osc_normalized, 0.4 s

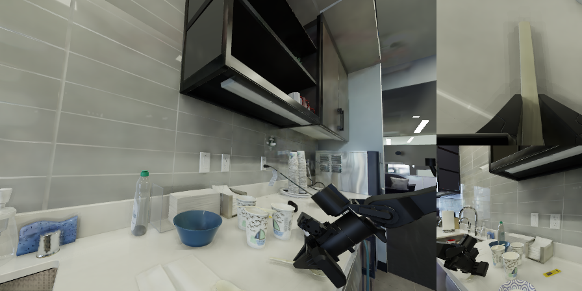R 392 96 21, 64 30 -71, 42 -91 0, 7. Camera 225 553 294, 75 -66 8, -66 -75 6

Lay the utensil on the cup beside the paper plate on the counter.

[-0.005, 0.002, -0.035, 0.000, 0.000, 0.000, 1.00]
